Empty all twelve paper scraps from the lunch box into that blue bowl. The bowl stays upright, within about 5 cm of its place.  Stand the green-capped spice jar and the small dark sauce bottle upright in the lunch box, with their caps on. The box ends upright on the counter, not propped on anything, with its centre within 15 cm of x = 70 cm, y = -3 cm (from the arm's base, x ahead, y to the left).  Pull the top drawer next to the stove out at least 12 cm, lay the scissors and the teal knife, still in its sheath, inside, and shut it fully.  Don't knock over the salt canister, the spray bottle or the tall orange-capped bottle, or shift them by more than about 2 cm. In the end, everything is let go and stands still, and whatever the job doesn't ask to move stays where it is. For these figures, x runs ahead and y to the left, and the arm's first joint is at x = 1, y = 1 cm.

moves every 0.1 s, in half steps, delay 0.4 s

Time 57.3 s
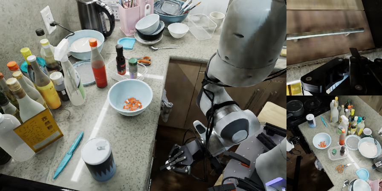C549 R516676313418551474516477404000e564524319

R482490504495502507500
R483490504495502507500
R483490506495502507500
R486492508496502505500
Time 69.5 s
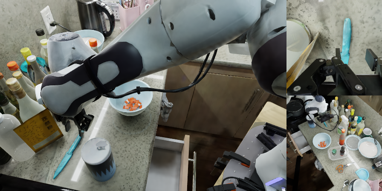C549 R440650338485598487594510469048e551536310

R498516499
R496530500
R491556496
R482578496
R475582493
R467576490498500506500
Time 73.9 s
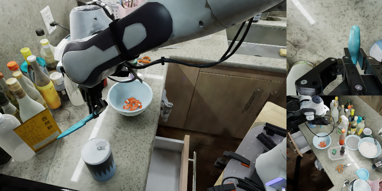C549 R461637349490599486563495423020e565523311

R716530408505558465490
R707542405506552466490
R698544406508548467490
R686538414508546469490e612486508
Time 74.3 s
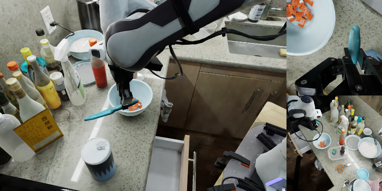C549 R488629349501599489527489404020e586511314

R678532426509546471490e604490503
R656520443509542476490
R640514457508538479490
R613504466506530485490
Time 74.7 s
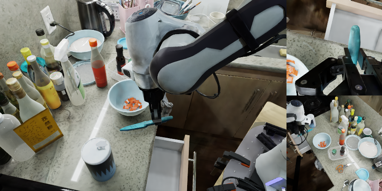C549 R516637337518598491498492400020e601508317

R594500471507524488490
R570494479505516493490
R551492483504510495490
R529488492502504501490
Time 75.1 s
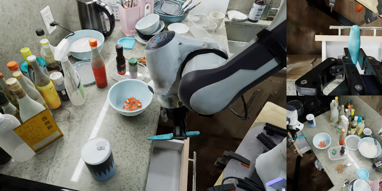C549 R536643329531595491478497403020e609507316

R513484499501500503490
R510484502
R510486502
R513486500
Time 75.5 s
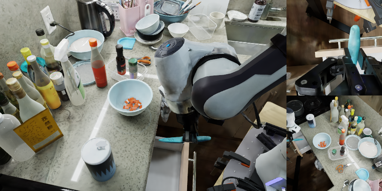C549 R543645326534593490470500404020e613506316

R513486500
R513486500
R513486500
R513488499
R514492497
R512496496
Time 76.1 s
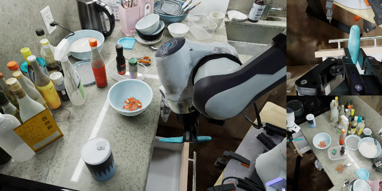C549 R543644326534594490471500404020e614506317

R508500497
R505502498
hold
hold
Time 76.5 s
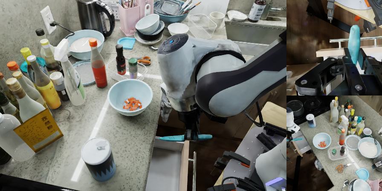C549 R544643327533594490471500404020e616506317

R497502501
R497502503
R497502503
R497502503
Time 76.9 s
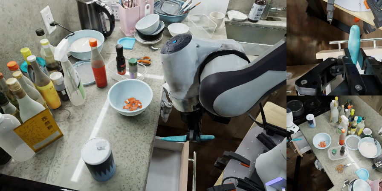C549 R545643326533594490470500404020e617506317

R497502501
R497502503
R497502503
R495514502499500497490
R492524503498500495490
R486556503496500488490
R477586504493500480490
R464614504491498484490
R455632506494498487490
R449638511498496499490
R445636511502496511490
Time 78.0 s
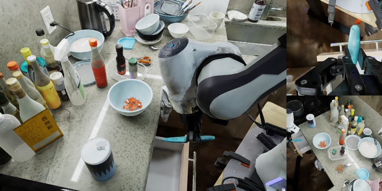C549 R546645326536593490470501405020e612507316

R429616514506496524490
R416596513507498533490
R400570516509498538490
R392552519510498540490
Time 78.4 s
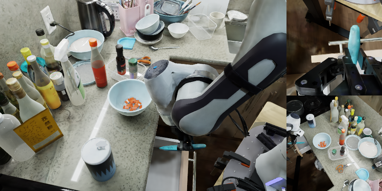C549 R542662327540591488470501405020e591510313

R408550517510498540490
R428556516510498540490
R463570512511496538490
R498584512512496537490
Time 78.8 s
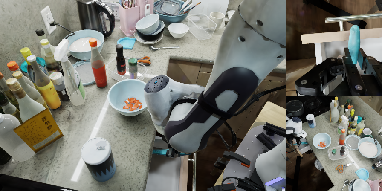C549 R532675329527596492470501405020e576515311

R518582513510498530490
R526574516511498521490
R518556520508498514490
R509542521505498508490
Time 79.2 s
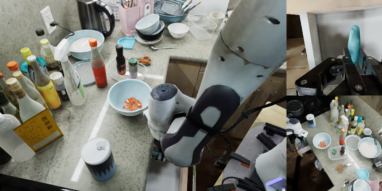C549 R520683329506600497470499405020e569520311

R504524517505498504490
R498512516505498504490
R495504513505498504490
R497502514505498504490
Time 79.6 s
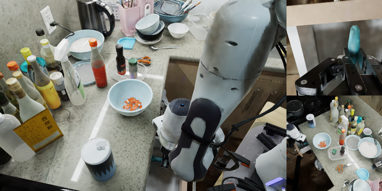C549 R523695329496600499470498405020e560528320

R501502515506498502519
R502504518506498502519
R503504516506498502519
R502504511504498501511
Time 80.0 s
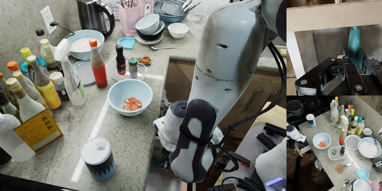C549 R523696329496600499470498405020e558530322

R502502505
hold
hold
hold
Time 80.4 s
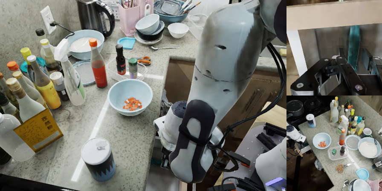C549 R523696330495600501471500404037e558530322

hold
R500474500
R503450499
R507390498
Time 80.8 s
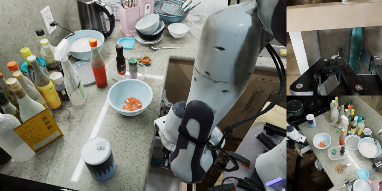C549 R523696331494600502471500404038e559529321

R514338492
R520310482
R525302462494502500500e752368473
R534326460490504498500e742396521
R544354474491506496500e725424549
R539370515493506495540e697448555
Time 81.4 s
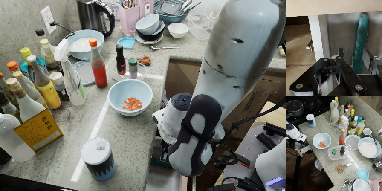C549 R521687336494600505472504404038e565524316

R528384540496506494540
R507398577498504493540
R490408612501502492539
R478410648506500489530
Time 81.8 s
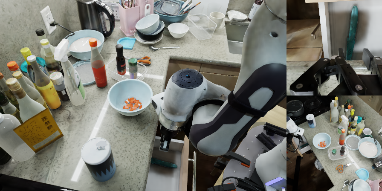C549 R520665335493600505474503404040e588511313

R472412671507498488521
R475424679506494489513
R478440678506492489500
R482470677503490493500
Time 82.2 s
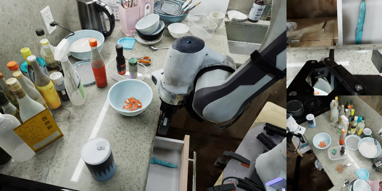C549 R518650347494600504472502404072e604507318

R484496678503488493500
R490524680500484494500
R491542683500482494500
R493556683500482496500
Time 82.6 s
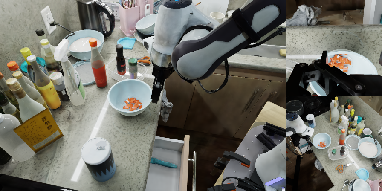C549 R513637374493600507475505403088e603508321

R492562681497480497500
R487562677496480499500
R481558675494480500500
R477550673493480502500e421602618
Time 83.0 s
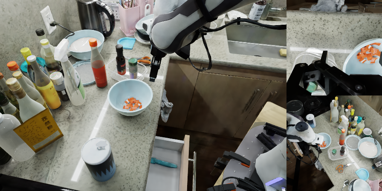C549 R512638400489599506481504402088e588512323

R474544672492480503500e441610627
R473538661492482503500
R473536650492484505500
R473530622492486503500
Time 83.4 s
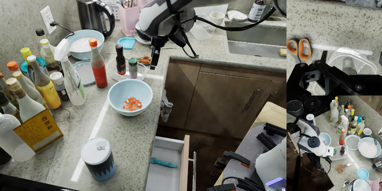C549 R512645427487599506490504401088e571523333

R472524596493488502500
R474518563494492500500
R476510536494494500500
R481500506494498498500
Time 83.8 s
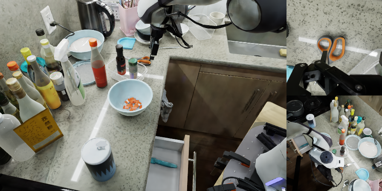C549 R511651453483598503499502400088e565538350

R487494482
R491490478
R495490479
R498490482
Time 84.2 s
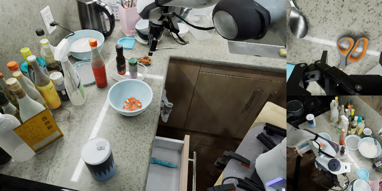C549 R510654461482598501502502400088e564546357

R498490482
R500490483
R499488485
R500488489
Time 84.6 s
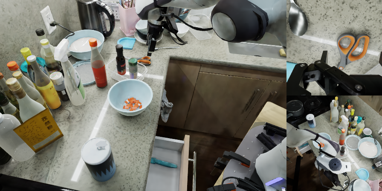C549 R508654461482598501503502400088e564547358

R503490493
R505494498
R507498498
R508502501
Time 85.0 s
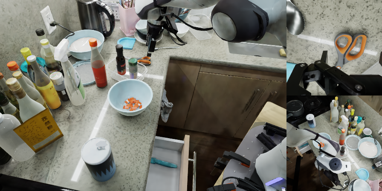C549 R508654460482598499504500400088e564547357

R508504501
R506504500
R504504500
R503504499
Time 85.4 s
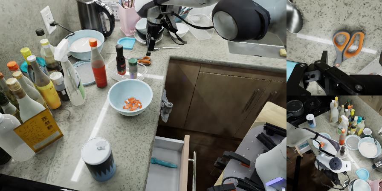C549 R507653459482598499502499400088e564546357

hold
hold
hold
hold
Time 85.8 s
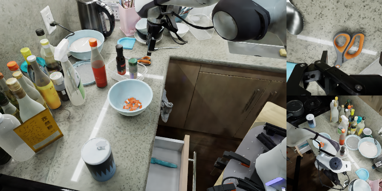C549 R508653459483599499502499400088e564546357

hold
R497514501
R496528500
R491556501
R485580505502502501500
R479588509
R474586512505502504500
R473570515504502506500
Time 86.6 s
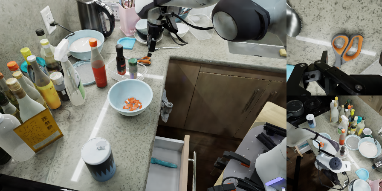C549 R509654458484599498502498400088e563546357

R471552519503502508500
R473530520503502510500
R473516522503502510500
R474508522503502510500
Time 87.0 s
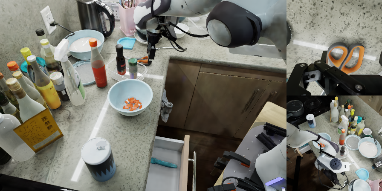C549 R509665457487599498502498400088e561550358

R475508521503502510500
R477508521503502510500
R478510519503502510500
R483510517502500507460
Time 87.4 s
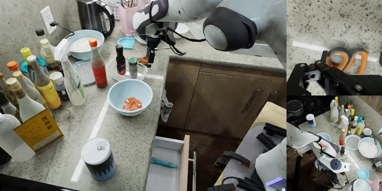C549 R509669456487599498502498400088e560553359

R489510513502500505460
R494506511501498503460
R498502506502498501460
R499498497500498500460
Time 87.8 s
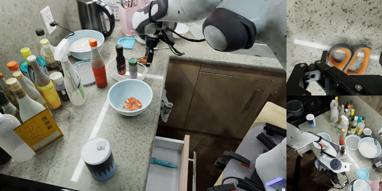C549 R507669457485599499501499400087e560554359

R500498496500496500460
R500498494500496500460
R502498494
R502498494
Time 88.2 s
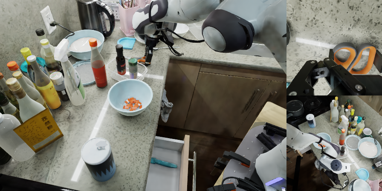C549 R506670459483599500500500400068e560555360

R502498494
R502498494
R502498494
R502498494
R502498494
R504498495
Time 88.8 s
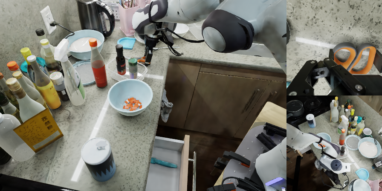C549 R505670459483599500501500400068e560555360

R505472493
R508448490
R527410469497502497490
R546376447495502496490
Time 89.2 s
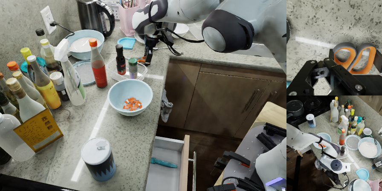C549 R505670459483599500502500400068e561555360

R583380405491504490490
R611394369488504487490
R638408334484506485490
R653414310482508485490
R654412306484508485490
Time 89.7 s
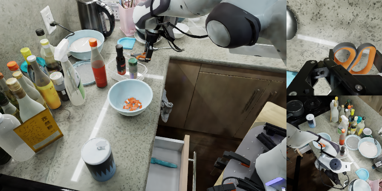C549 R506661459482598501502501400068e562549357

R649408308485510488490e657354384
R641408314486510491490e680370391
R634408322488510493490
R628412326489510494490
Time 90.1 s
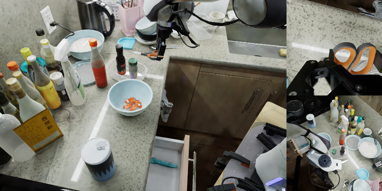C549 R523649443489599497501497400068e570531346

R622416324489512494490
R606428309490512492490
R594438301491512490490
R569456289493512489490
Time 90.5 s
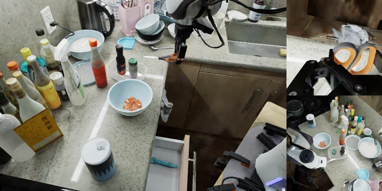C549 R542637421496600491499491400068e590514332

R552470282497512486490
R530490285502514484490
R517508291505514481490
R500524301508514478490
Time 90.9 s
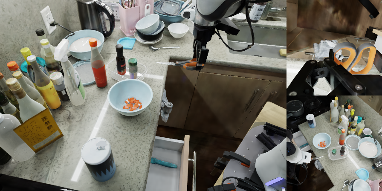C549 R557628394502599487495487401068e618507317

R488536310509514476490
R477540316509514476490
R468542319508514478490
R466540323508516478490
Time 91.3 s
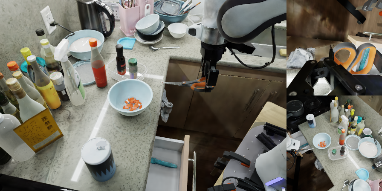C549 R557628366508599486492487401068e634508306

R465538326508516478490
R467538338506516479490
R468538347506514479490
R469532377504514482490
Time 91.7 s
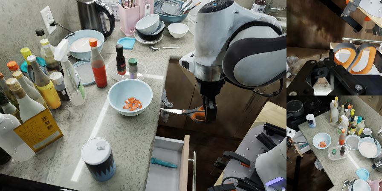C549 R552634335520598491487494401068e635509303

R469524401504512484490
R473516434502512488490
R479508458501510492490
R488502487500510496490
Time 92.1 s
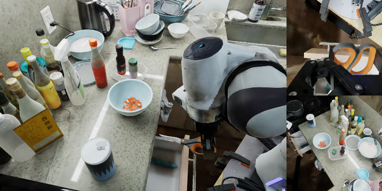C549 R549640311528596494484498401068e629508304

R495494509501510498490
R496492509501510498490
R496492509501508498490
R497492507501508498490
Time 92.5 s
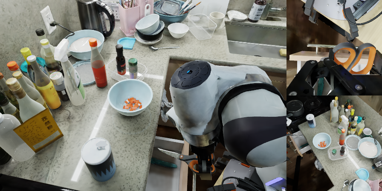C549 R547642304532595494483500401068e622506304

R497492507501508498490
R497492507501508498490
R497492507501508498490
R498492506501506498490
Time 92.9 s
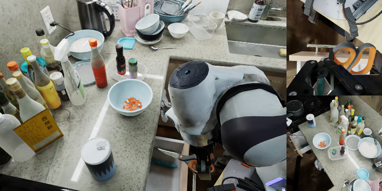C549 R547642304532595494483500402068e622506304

R500494504
R502496501
R504498500
R505498498
R504498500
